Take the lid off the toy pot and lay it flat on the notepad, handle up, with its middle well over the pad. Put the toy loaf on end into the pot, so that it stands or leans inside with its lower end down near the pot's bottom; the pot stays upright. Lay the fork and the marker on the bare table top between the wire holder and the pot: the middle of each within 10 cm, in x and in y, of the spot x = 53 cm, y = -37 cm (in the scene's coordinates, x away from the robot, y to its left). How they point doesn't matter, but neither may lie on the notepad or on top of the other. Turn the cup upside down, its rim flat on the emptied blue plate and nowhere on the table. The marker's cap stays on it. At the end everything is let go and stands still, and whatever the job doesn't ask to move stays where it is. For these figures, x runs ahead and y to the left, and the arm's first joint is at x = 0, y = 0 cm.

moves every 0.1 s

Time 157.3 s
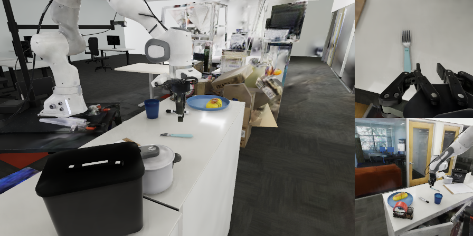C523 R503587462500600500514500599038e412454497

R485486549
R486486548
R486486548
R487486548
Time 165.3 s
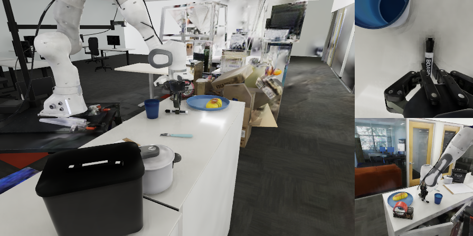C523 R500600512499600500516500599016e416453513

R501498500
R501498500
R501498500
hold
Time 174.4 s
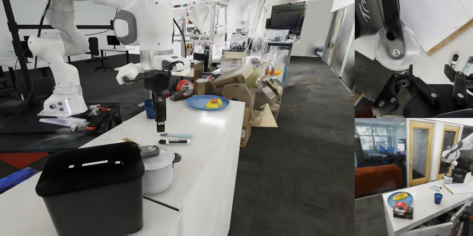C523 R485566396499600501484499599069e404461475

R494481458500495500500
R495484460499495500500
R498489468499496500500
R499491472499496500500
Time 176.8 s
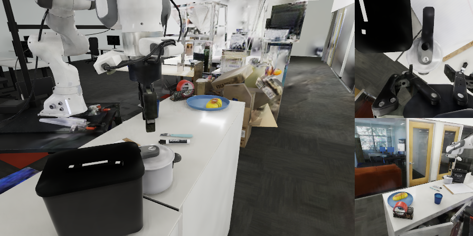C523 R480557376500600500476500597069e404469467

hold
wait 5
R502509498
R504519496
R504531497
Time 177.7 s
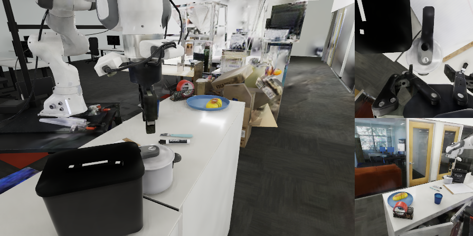C523 R480559376499600501476499597069e405470466

R505539497
R506531496
R505528497
R503524498
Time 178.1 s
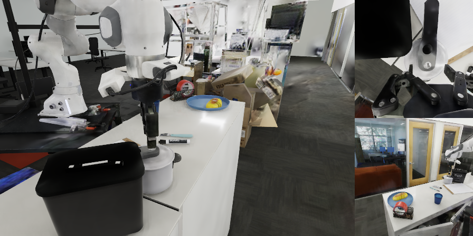C523 R480568376498600502476498597069e406473465

R503516499
R502516500
R501516500
R501512500
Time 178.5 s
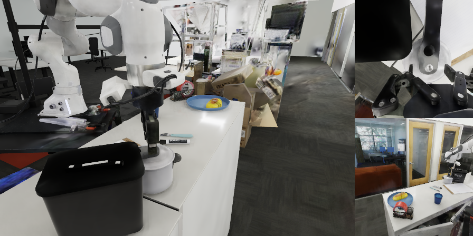C523 R480573376498600502476498597069e407475464

R501513500
R501512499
R502513499
R502511499
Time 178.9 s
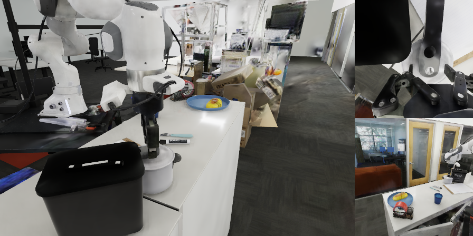C523 R480576376498600502477498597069e407475464

R501510499
R501509500
R499506502
R498503503
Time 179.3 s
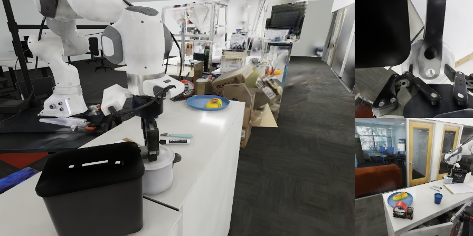C523 R480578376499600502477498597069e407476463

R498501503
R498500502
R498499503
R498499503
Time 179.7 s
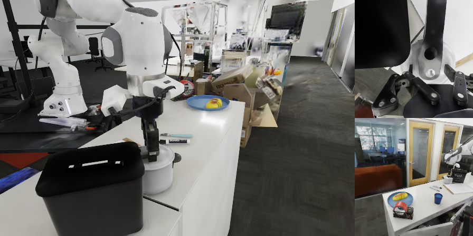C523 R480578376499600502477498597069e407476463

R498499503498500499460
R498499503498500499460
R497500504499500500460
R496502506500500501460
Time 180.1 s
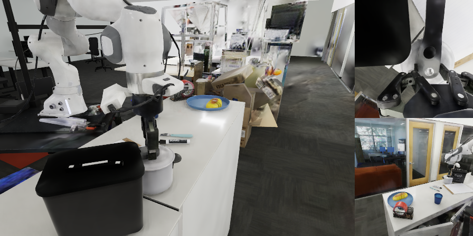C523 R480577376500600500476500597048e407474464

R497504504500500501460
R498504502500500501460
R498504502500500501460
R498504502
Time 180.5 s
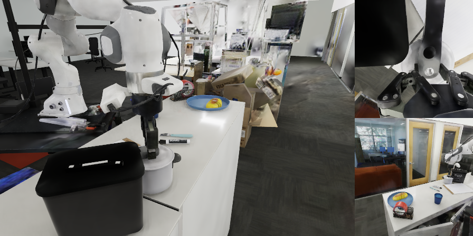C523 R480577376500600500476500597047e406474464

R498504502
R498504501
R498504501
R498504501
R498504501
R498504501
R498504501
R498504501
R498504501
R498504501
R498504501
R498496501
R498489501
R497482509
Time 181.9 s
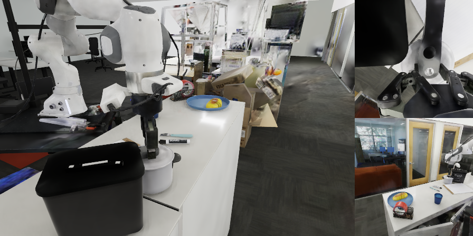C523 R480577377500600500476500597047e406473465

R496476516
R490477527
R484481536
R474486536
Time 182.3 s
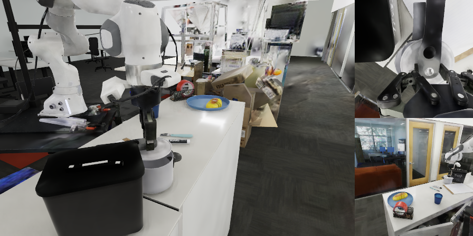C523 R478573383499600501475499597047e404467469

R466490533
R459491527
R455491522
R454490519
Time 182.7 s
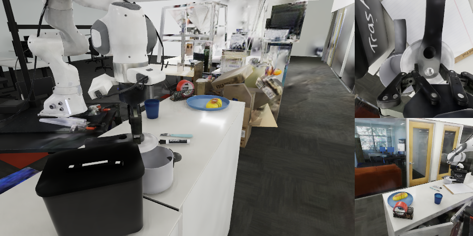C523 R466574392497600501476499597047e399457475

R454490517
R459495514
R464501511
R475513506499499497490
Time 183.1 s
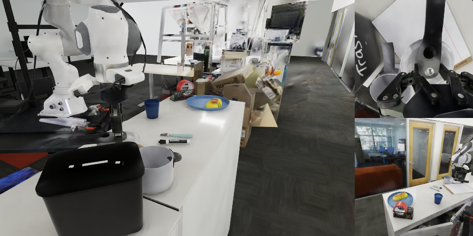C523 R453576396497600501478499597047e393451479

R485523501499499497490
R495530498500499497490
R502531495
R508523492
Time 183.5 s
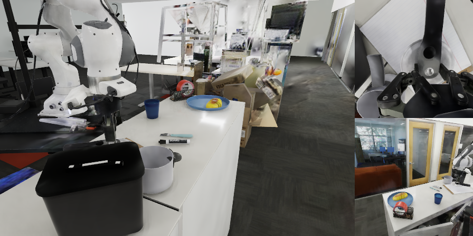C523 R448585399497600501478499597047e392451478

R510521490
R510518489
R510514489
R510513489
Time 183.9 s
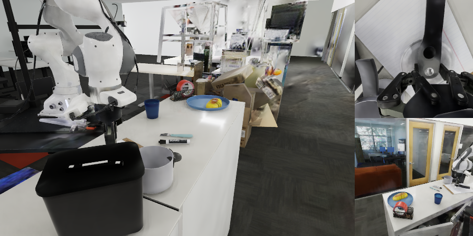C523 R447591400497600501478498597047e394454476

R510510489
R510509489
R510506489
R510505489
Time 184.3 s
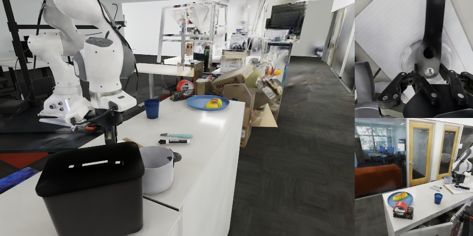C523 R447594400497600501478498597047e395455475

R510505489
R508502491
R507499492
R507498492
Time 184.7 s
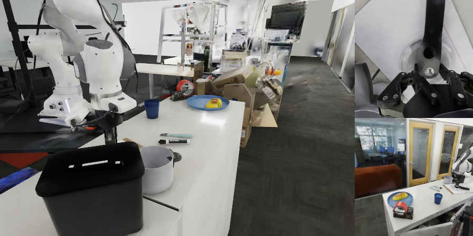C523 R447595400498600501478499597047e395455474

R507498492
R507498492
R507498492
R507498492499499498522
R507498492499499498522
R507498494500499499522
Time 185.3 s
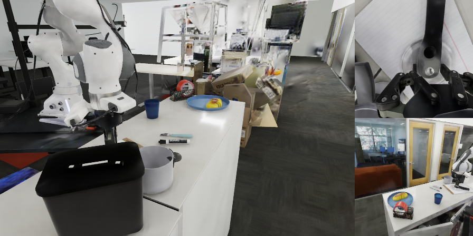C523 R447595399499600500477500597058e395455474

R506499495500499499515
R506500497500500499506
R504501498
R502502499
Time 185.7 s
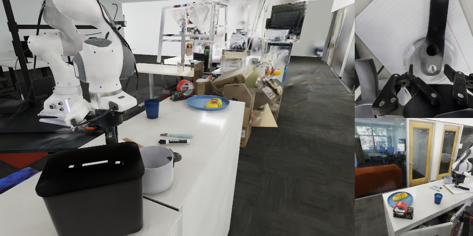C523 R449594398500600499476500597068e395456474

R501502500
hold
hold
hold
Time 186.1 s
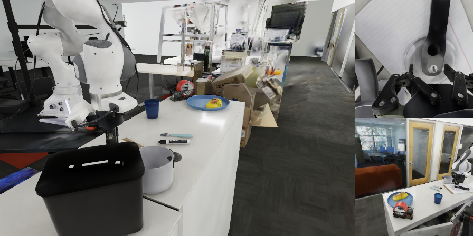C523 R449595398500600500476500597068e395456474

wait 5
R499490501
R499481501
R502470506501499501500
R505461513
R512462524501497501517
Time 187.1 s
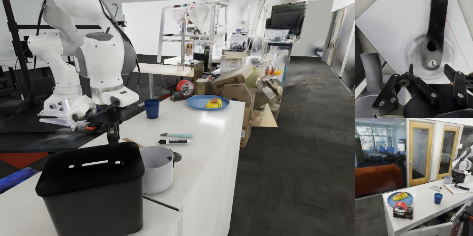C523 R451589398500600500475500597069e394454475

R517468533500495500517
R520478541500494500514
R520487547500494501505
R519492549500494501500
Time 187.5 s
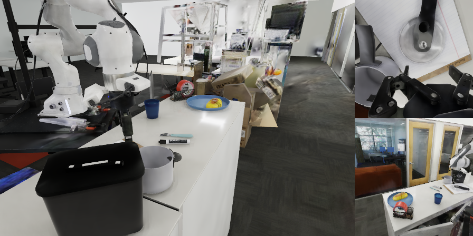C523 R459583407501600501469500595084e394451480

R519494548500495501500
R518494546499495501500
R518494544499495501500
R519494542499495500500
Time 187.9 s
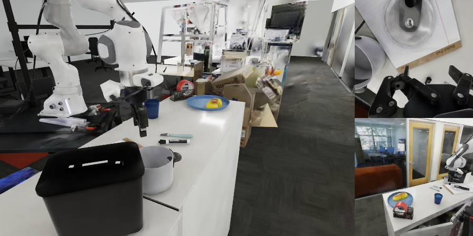C523 R468583420501600502462498592084e395449484

R519494541498495500500
R519494541498495500500
R519494541498495500500
R520494541497495500500
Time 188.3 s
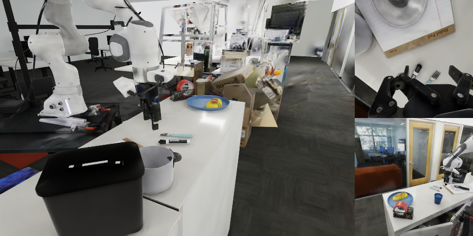C523 R476582432501600504456497590084e397448488

R520494540497495500500
R520495539497495500500
R519495538497494500500
R519496537497494500500
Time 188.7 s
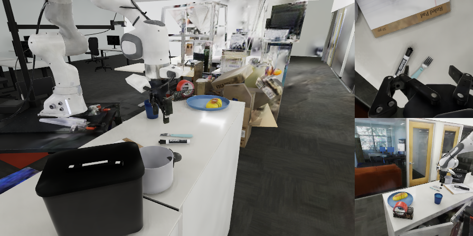C523 R484582444502600505450497587084e399448491

R519496537496494500500
R520496536496494500500
R522496536496494499500
R523496535497494499500
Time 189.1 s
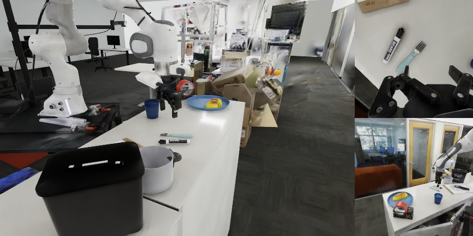C523 R492581457502600505444497583084e401448494

R524496534497494499500
R525496533497494499500
R527498533497495500500
R527500534497495500500
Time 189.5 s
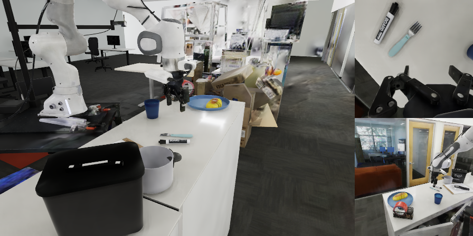C523 R499580468504600505438498579084e403448497

R528501534497494500500
R528503534497494501500
R528503534498494501500
R528503534498494501500
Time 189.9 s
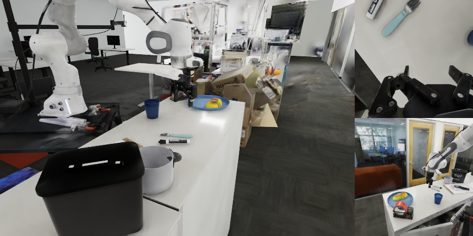C523 R508579480505600505433499574084e407450499

R528503534498494501500
R528503533498494502500
R528503534498494502500
R529503534498494502500
